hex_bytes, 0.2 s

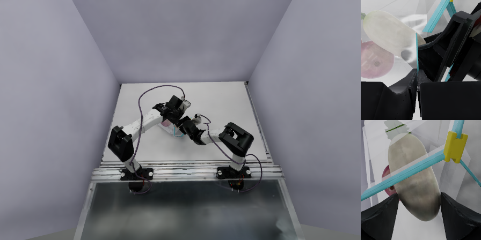R -31 880 475, -37 45 81, 53 82 -22, 55. L -41 804 458, 31 86 40, 75 4 -65, 2. Camera 951, -2 87 50, 100 2 0

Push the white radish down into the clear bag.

81A7F97958008017FC6067FE8107F88077FC7FFFFF
